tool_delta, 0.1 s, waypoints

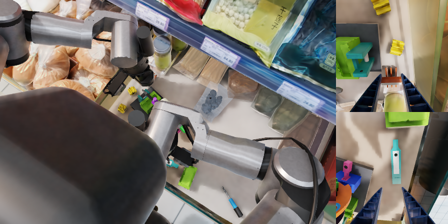R -43 807 159, -7 100 6, -42 2 -91, 37. L -87 833 412, 6 100 7, -73 0 69, 38. Camera 886, 0 94 33, 100 0 0

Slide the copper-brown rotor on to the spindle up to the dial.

R498512538498500496501 L500501500500500500501
